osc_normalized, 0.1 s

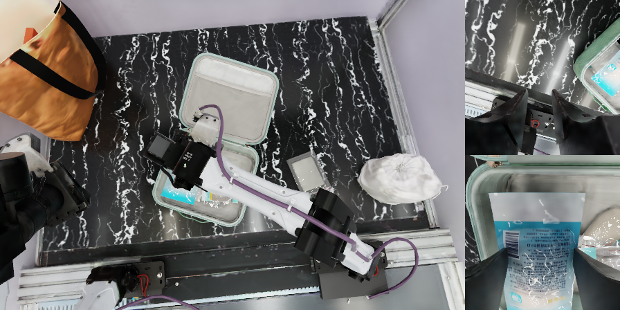R 296 108 81, 45 5 -89, -35 -91 -22, 74. L 208 319 250, 45 17 -87, 36 -93 0, 30. Camera 146 3 768, 22 -2 -97, -9 -100 0

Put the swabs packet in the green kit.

[0.000, 0.002, 0.001, 0.000, 0.000, 0.000, -1.00, 0.000, 0.000, 0.000, 0.000, 0.000, 0.000, 0.31]
